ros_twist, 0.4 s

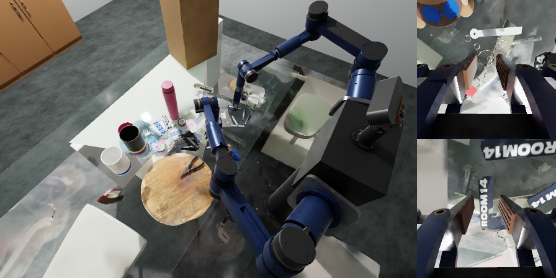R 498 -271 15, 1 0 -100, -31 95 0, 35. L 488 14 17, 2 0 -100, 68 73 1, 28. Camera 169 532 1066, 28 -42 -86, -83 -56 0

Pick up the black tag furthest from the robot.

right_twist: {linear: {x: -0.003, y: -0.002, z: -0.001}, angular: {x: 0.00, y: 0.00, z: 0.00}}
right_gripper: {position: 0.037}
left_twist: {linear: {x: 0.000, y: -0.003, z: -0.002}, angular: {x: 0.00, y: 0.00, z: 0.00}}
left_gripper: {position: 0.028}
